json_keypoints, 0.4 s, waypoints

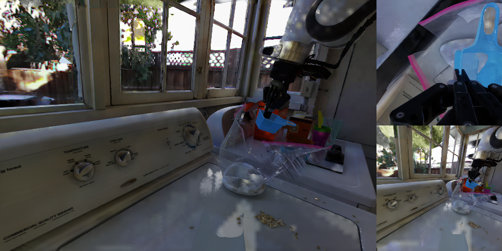R 678 117 209, 18 6 -98, -84 53 -12, 2. Camera 347 679 313, 78 -57 -26, -57 -82 7
{"arm": {"points": [656.5, 109.3, 326.9, 687.9, 110.6, 210.5, 669.0, 122.5, 207.7]}}

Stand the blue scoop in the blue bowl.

{"arm": {"points": [674.0, -44.6, 334.4, 676.0, -58.0, 214.8, 660.9, -44.3, 214.7]}}
